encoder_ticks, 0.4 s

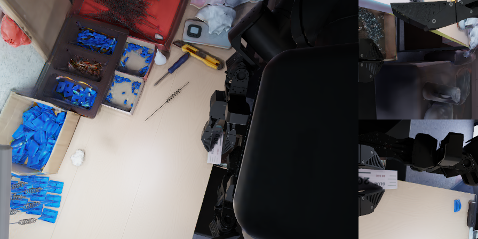R joints 41 -64 23 -148 6 24 39, 89 -54 27, -9 68 -73, 99 13 0, 36. L joints 34 38 -41 -116 -21 0 -34, 6 -68 -55, -4 -85 -53, -100 5 0, 2. Camera 178 30 772, 5 -18 -98, -97 -25 0
2513,1315,2314,365,2118,2325,2486,36,2440,2479,1587,733,1805,2046,1661,2

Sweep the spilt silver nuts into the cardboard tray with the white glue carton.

2493,1301,2262,339,2071,2353,2526,24,2440,2479,1587,733,1805,2047,1661,0
